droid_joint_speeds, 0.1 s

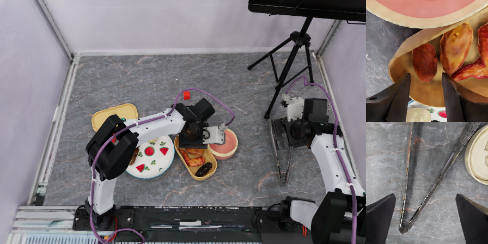R joints -9 66 46 -40 -7 -20, 254 -330 99, 50 5 -87, 22 -97 7, 84. L joints -49 114 81 -44 0 46, 280 24 35, 15 -17 -97, -99 6 -16, 41. Camera -169 7 969, 49 3 -87, 1 -100 -3

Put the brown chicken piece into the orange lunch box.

[0.00, 0.00, 0.00, 0.00, 0.00, 0.00, 0.00, -0.01, -0.15, 0.30, -0.42, 0.00, -0.01, 0.43]
